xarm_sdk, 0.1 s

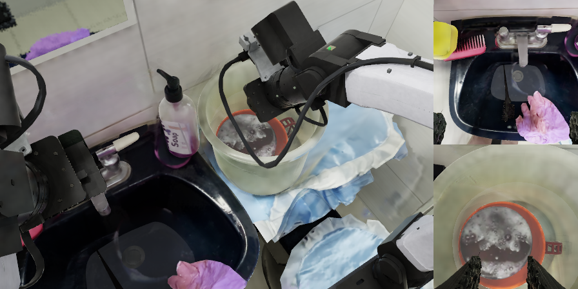R 350 -191 240, 51 0 -86, 1 -100 1, 37. L 275 175 421, 46 1 -89, -1 -100 -2, 94. Camera 26 97 825, 42 -26 -87, -52 -85 0
right.set_servo_cartesian([350.5, -191.3, 239.8, 179.6, -30.5, 0.9])
right.set_gripper_position(334)
left.set_servo_cartesian([275.4, 174.6, 421.4, -178.9, -27.3, -1.1])
left.set_gripper_position(850)

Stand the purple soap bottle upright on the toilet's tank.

right.set_servo_cartesian([353.2, -143.4, 301.1, 180.6, -41.3, 7.2])
right.set_gripper_position(531)
left.set_servo_cartesian([275.3, 174.7, 421.5, -178.9, -27.3, -1.1])
